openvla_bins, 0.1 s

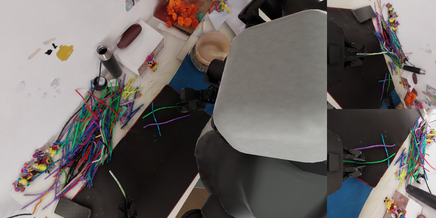R 74 -15 870, -55 16 82, -1 -98 18, 20. L -148 351 663, -31 -46 83, 89 -45 9, 5. Camera 863, 0 -19 -98

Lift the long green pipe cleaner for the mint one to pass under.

128 128 128 128 128 128 51 128 128 128 128 128 128 0
